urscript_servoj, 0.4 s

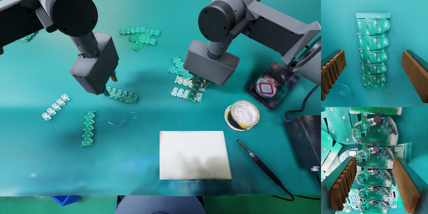R joints 33 101 -36 -92 -86 -105, 606 -136 19, 5 3 -100, -46 -88 -5, 33. L joints -41 89 -56 -95 93 -128, 569 166 54, 0 0 -100, 96 -28 0, 53. Base. Head 0 66. Camera 303 2 482, 41 0 -91, 0 -100 0
servoj([0.5677, 1.7646, -0.6262, -1.6085, -1.4969, -1.8361]) # right
rq_move(132) # right
servoj([-0.7087, 1.5470, -0.9721, -1.6639, 1.6316, -2.2337]) # left
rq_move(56) # left
set_base([0.000, 0.000, 0.0000])
set_head([0.0011, 1.1492])

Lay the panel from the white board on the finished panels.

servoj([0.5661, 1.7693, -0.6168, -1.6093, -1.4957, -1.8409]) # right
rq_move(141) # right
servoj([-0.7066, 1.5647, -0.9572, -1.6620, 1.6316, -2.2356]) # left
rq_move(62) # left
set_base([0.000, 0.000, -0.0002])
set_head([-0.0001, 1.1476])
